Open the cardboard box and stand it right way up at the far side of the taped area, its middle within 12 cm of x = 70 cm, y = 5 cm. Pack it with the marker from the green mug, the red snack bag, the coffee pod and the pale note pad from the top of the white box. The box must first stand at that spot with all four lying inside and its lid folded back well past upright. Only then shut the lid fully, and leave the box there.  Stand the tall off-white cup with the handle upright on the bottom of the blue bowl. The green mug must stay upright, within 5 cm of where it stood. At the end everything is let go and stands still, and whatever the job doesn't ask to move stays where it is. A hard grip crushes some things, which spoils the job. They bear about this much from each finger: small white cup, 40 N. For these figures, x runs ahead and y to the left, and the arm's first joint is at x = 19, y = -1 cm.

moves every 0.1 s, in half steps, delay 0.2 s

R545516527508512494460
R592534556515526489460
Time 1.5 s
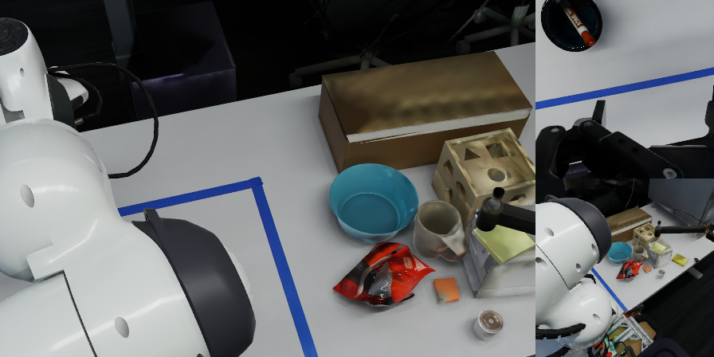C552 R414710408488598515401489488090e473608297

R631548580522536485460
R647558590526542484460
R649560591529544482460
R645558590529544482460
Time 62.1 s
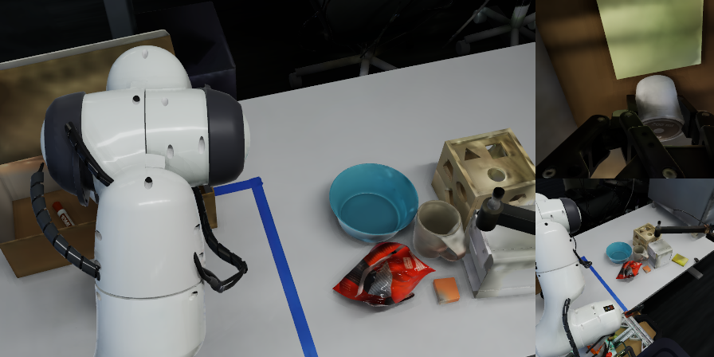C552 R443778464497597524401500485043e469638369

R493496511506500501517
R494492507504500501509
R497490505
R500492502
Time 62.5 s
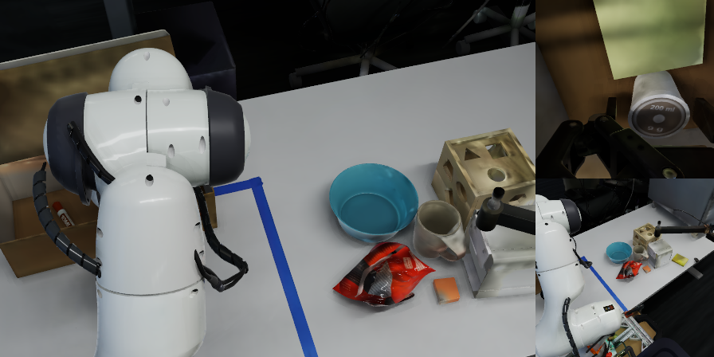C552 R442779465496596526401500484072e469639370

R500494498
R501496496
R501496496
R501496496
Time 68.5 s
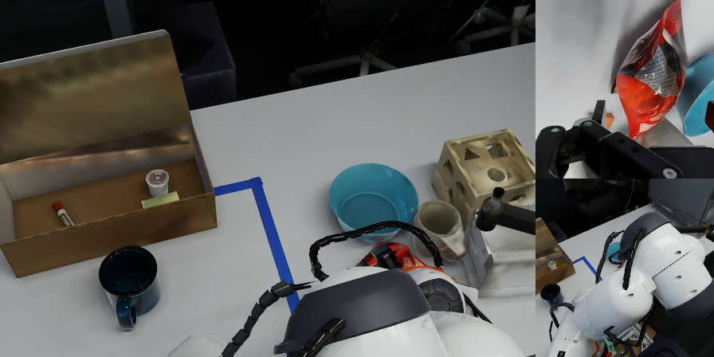C552 R558760395505583556449454573090e525628293

R496526518498502500500
R496538526
R498540534500506498500
R506550545503506497500
R511560548503504497500
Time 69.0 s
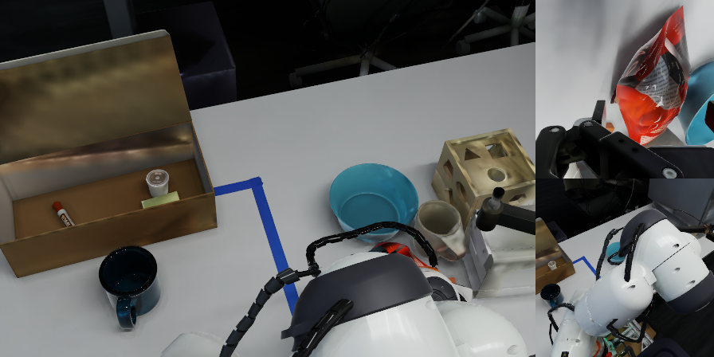C552 R556764396504584554449455573090e527629298

R516562547503504497500
R516562545
R516554537505504497500
R515546530505504497500
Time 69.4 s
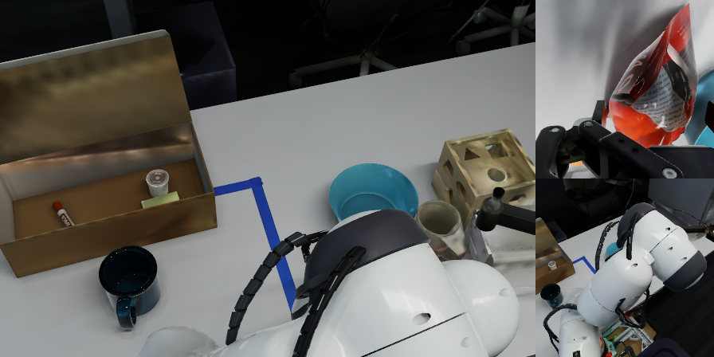C552 R555772403505584554449456574090e531632311

R516532518
R514518510
R514512501
R513508499
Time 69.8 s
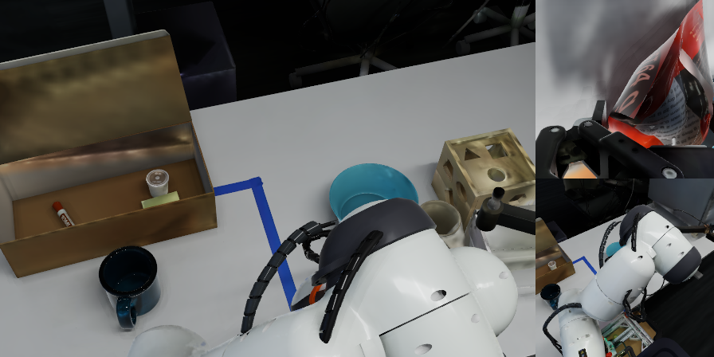C552 R556777407505584554449455573090e535637317

R511508496
R511508496
R507508497500502498460
R504508499500502500460
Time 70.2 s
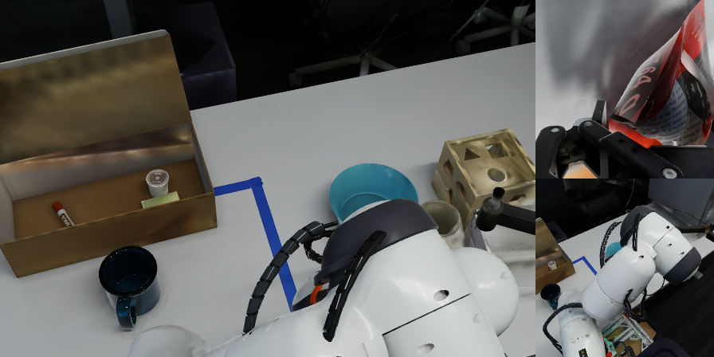C552 R557778407505583555449455573090e536638318

R502508499498500500460
R501508496498500500460
R501508496498500501460
R501508496498500501460
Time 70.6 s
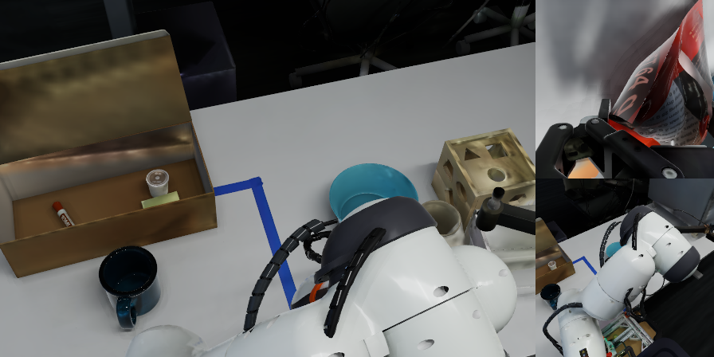C552 R557778408507583556449455574082e536638318

R501508496
R501508496
R501508496
R499508496
R487480468
R477450441
R462420415
R452394398
R432378433490498498490
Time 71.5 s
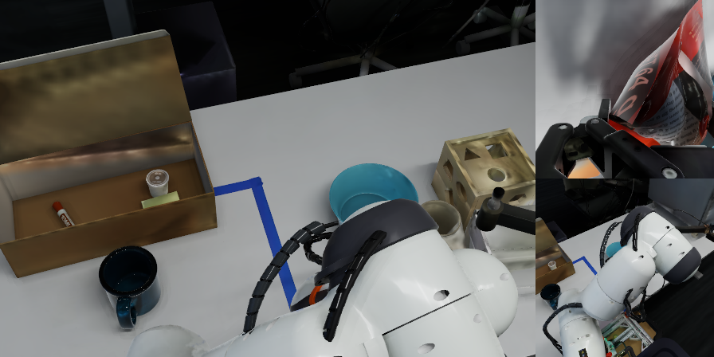C552 R557776406507582556450454573082e534637316

R414376472482500496490
R400390534475500494490
R396408574467500490490
R404424594464502487490
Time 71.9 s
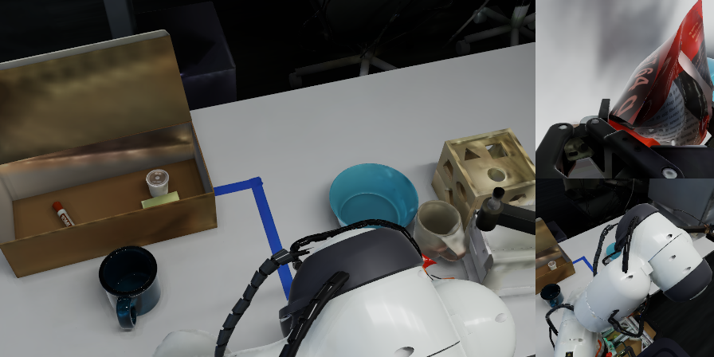C552 R550759402506580559450451571082e525627304

R418432604464504485490
R431434609467506482490
R438434617471508483490
R435434620473508483490
